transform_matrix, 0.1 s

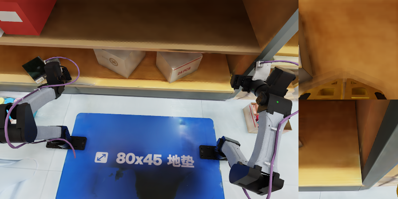R 272 -442 312, 85 1 -53, 2 -100 2, 93. L 359 488 149, 78 41 -48, 45 -89 -3, 0. Camera -195 -33 914, 47 2 -88, 7 -100 2
right matrix: 0.529 0.017 0.849 0.272 0.022 -1.000 0.006 -0.442 0.849 0.016 -0.529 0.312; gripper: 0.093
left matrix: 0.440 0.445 0.780 0.359 0.186 -0.895 0.406 0.488 0.879 -0.033 -0.476 0.149; gripper: 0.000

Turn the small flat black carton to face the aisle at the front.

right matrix: 0.528 0.017 0.849 0.272 0.022 -1.000 0.006 -0.442 0.849 0.016 -0.529 0.312
left matrix: 0.282 0.621 0.731 0.394 0.220 -0.784 0.581 0.508 0.934 -0.003 -0.358 0.152
